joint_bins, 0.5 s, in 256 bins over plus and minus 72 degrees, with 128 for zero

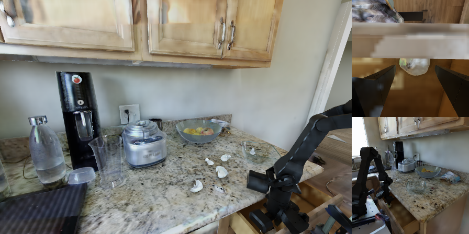R joints 40 124 48 -14 0 -139, 216 180 -118, 0 -2 -100, 0 100 -2, 68. Camera 4 661 422, 88 -37 -29, -39 -92 2

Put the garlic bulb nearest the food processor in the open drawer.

128 92 139 81 128 128 255
